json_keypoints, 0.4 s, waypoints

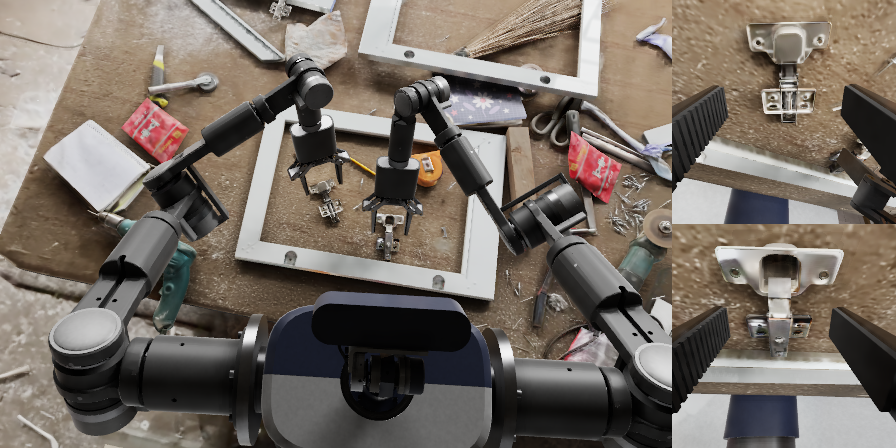R 371 -50 24, -50 0 -87, -2 -100 1, 68. L 456 108 58, -32 -13 -94, 39 -92 -1, 73. Camera -41 46 1296, 31 2 -95, 6 -100 0
{"right": {"points": [431.0, -50.8, 128.1, 372.3, -6.6, 23.6, 370.6, -94.1, 24.2]}, "left": {"points": [494.3, 123.5, 170.5, 474.6, 65.4, 57.3, 438.1, 151.1, 58.1]}}

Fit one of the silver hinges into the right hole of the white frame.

{"right": {"points": [431.7, -51.2, 125.0, 373.0, -18.1, 20.5, 371.6, -83.3, 20.9]}, "left": {"points": [493.6, 121.9, 171.1, 474.0, 62.9, 58.1, 437.1, 150.2, 58.6]}}
